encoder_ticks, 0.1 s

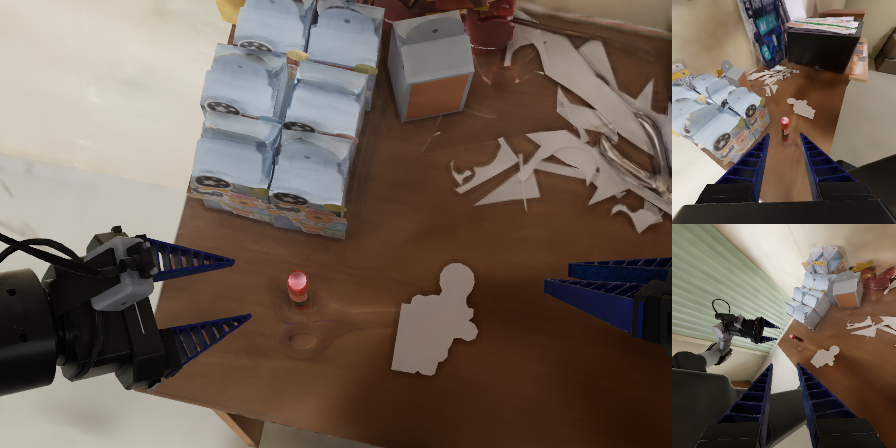R joints -42 -84 12 -113 -135 66 -86, 338 -114 273, 13 85 -51, 56 -49 -67, 36. L joints 12 51 10 -137 91 52 130, 313 127 118, 45 -79 -41, -87 -49 0, 46. Camera 147 5 949, 28 6 -96, 20 -98 0
1567,1090,2185,763,512,2795,1073,36,2182,2624,2167,484,3088,2644,3526,46

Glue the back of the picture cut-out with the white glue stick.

done
